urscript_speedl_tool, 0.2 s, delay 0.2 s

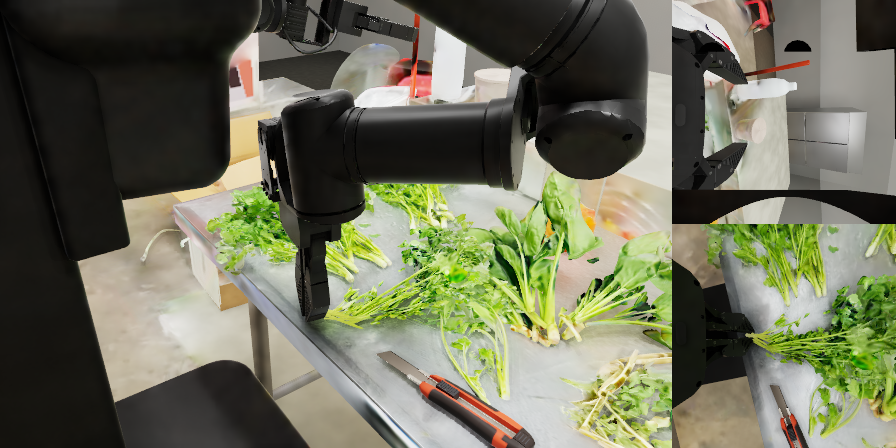R -32 476 621, 1 100 0, 39 0 -92, 10. L 145 205 1170, 87 27 42, 43 0 -90, 108. Camera 496, 0 48 88, 100 0 0

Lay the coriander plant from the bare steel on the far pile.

speedl(in_tool([-0.021, -0.001, -0.082, 0.01, 0.00, 0.00]), a=5) # right
rq_move(188) # right
speedl(in_tool([0.000, 0.000, 0.000, 0.00, 0.00, 0.00]), a=5) # left
rq_move(0) # left
